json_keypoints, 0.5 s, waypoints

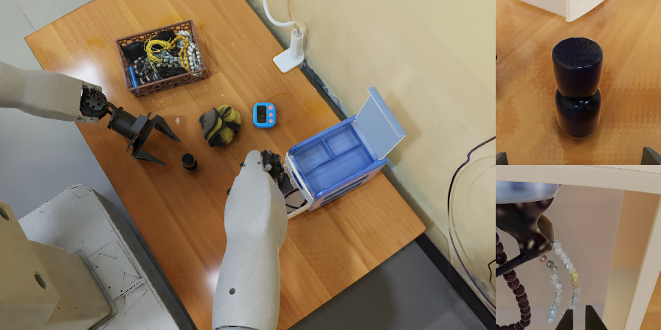R 570 -60 54, 21 2 -98, 11 99 5, 7. L 402 159 44, 41 -83 -37, -90 -45 0, 69. Camera 376 -255 1089, 15 25 -96, 82 -58 -2
{"right": {"points": [545.2, -62.5, 171.6, 568.4, -72.9, 53.6, 571.3, -46.4, 54.8]}, "left": {"points": [352.5, 259.4, 88.3, 362.5, 139.7, 44.2, 441.8, 179.1, 44.3]}}

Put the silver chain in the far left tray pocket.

{"right": {"points": [539.2, -74.4, 141.1, 561.6, -95.0, 22.1, 562.1, -43.0, 24.6]}, "left": {"points": [369.5, 221.7, 74.2, 379.2, 101.8, 30.2, 459.5, 141.9, 30.1]}}
